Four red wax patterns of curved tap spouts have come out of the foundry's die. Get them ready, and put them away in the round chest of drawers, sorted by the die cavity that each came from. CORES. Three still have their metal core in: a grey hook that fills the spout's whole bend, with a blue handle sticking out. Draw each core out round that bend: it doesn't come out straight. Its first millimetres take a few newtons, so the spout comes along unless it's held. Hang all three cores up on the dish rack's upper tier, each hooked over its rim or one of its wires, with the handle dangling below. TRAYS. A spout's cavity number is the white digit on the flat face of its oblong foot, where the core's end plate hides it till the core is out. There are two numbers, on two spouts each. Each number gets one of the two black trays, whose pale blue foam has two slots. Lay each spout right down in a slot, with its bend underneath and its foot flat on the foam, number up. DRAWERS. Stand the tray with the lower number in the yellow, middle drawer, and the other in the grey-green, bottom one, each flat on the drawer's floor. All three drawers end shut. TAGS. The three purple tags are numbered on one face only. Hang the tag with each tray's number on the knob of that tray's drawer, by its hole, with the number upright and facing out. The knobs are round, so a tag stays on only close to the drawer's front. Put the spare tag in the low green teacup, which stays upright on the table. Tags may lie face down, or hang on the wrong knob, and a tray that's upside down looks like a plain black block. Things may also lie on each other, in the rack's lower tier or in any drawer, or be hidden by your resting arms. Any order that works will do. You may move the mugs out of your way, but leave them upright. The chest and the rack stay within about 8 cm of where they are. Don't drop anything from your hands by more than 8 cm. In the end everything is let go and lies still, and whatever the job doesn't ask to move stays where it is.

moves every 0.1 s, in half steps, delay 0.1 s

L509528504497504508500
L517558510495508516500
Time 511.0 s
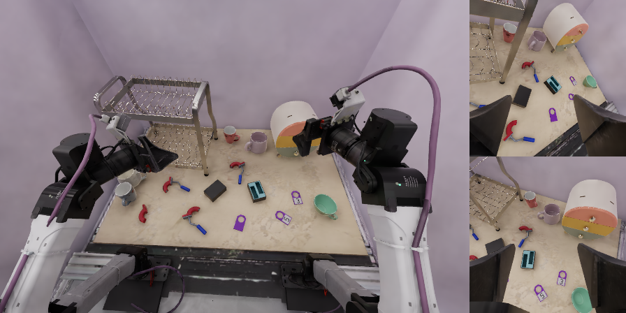C552 R553593346467523592594499534089 L448608340560523577576454455089

L519562512495510516500
L519572514496510522500
L517570518501510526500
L520574517502512527500
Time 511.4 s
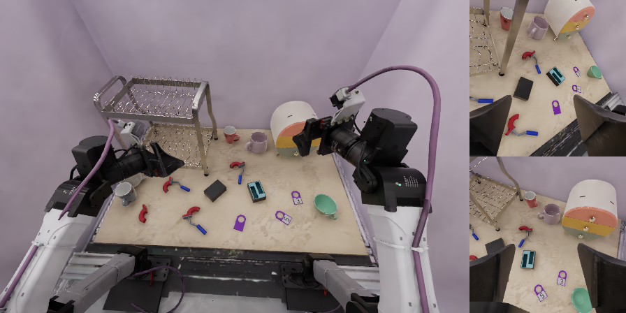C552 R553593346467523592594499534089 L451619341562532572577456454089

L521576518504514528500
L520574523504514528500
L522572524507514528500
L522574524507514528500
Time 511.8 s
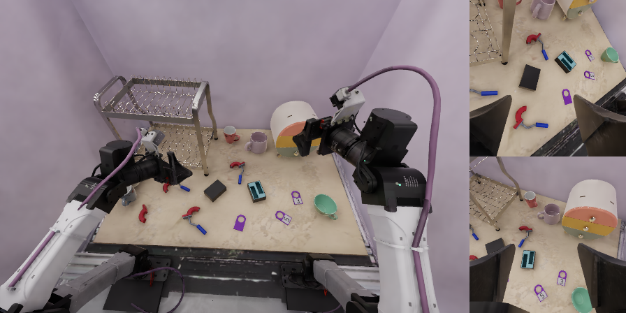C552 R553593346467523592594499534089 L455635342562546564579464450089

L522574524507514528500
L521570526508514526500
L521572526508514526500
L521574526508514526500
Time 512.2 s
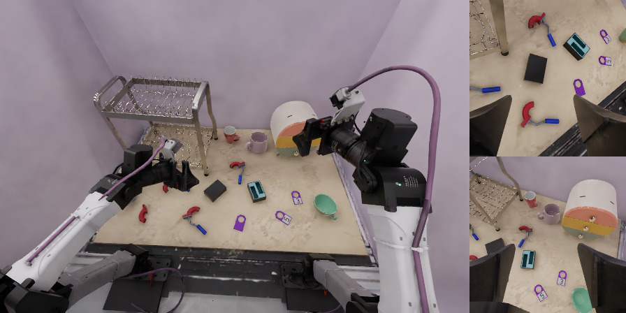C552 R553593346467523592594499534089 L458649343559556558579473445089

L522572524508514526500
L522572524508514526500
L522574524510516527500
L520572523509516524500
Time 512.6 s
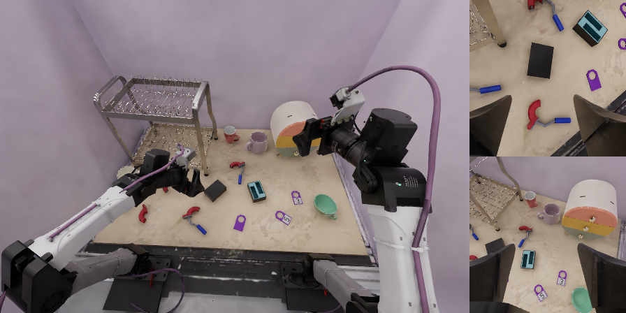C552 R553593346467523592594499534089 L461661344556565552578480441089

L520574523509516524500
L520570523508514523500
L520562523509514522500
L517544520511510516500
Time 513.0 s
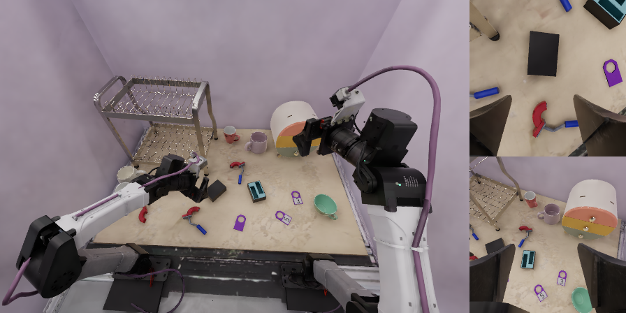C552 R553593346467523592594499534089 L464676345550574545575490435089

L514534518510510513500
L512526517510508510500
L512522517508508509500
L512520514508506506500
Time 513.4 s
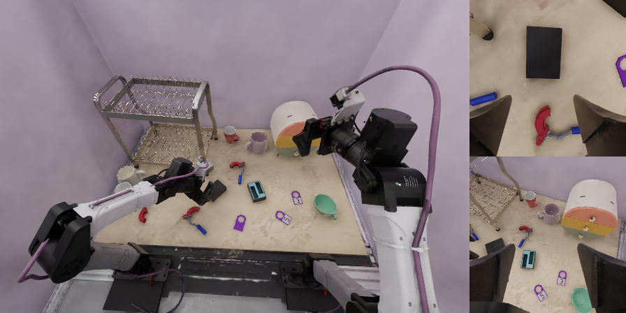C552 R553593346467523592594499534089 L465681346547576544573494432089

L510516513508506506500
L509514512506506505500
L510516510506506505500
L510516510506506505500
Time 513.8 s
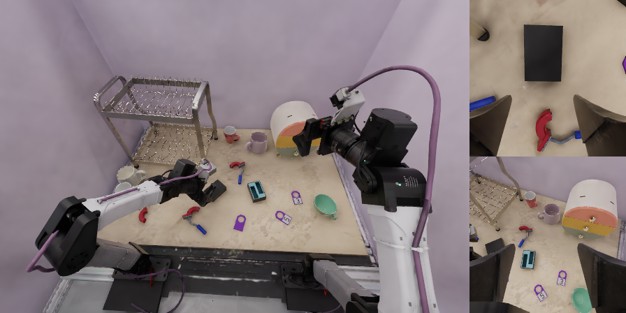C552 R553593346467523592594499534089 L466685346545578543572496431089

L510512510506506505500
L508506509506504502500
L507502508506504502500
L507498508507504500500
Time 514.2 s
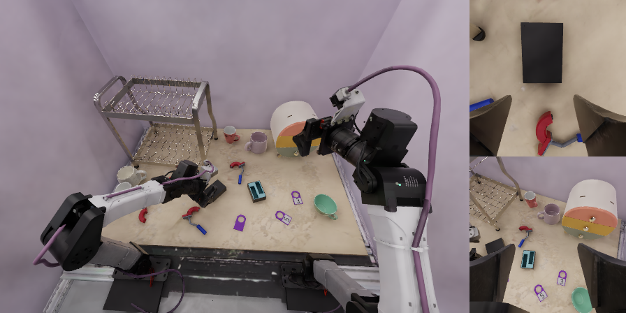C552 R553593346467523592594499534089 L466687346544579542571498430089

L507498508507504500500
L507498508506502499500
L505498506506502499500
L505498506
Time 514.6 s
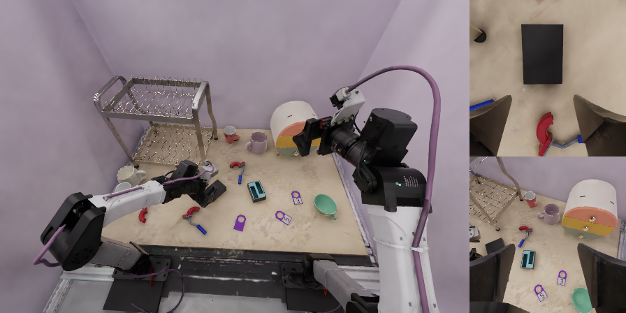C552 R553594346467523592594499534089 L466687347544578543571499429089

L502500504
hold
hold
hold
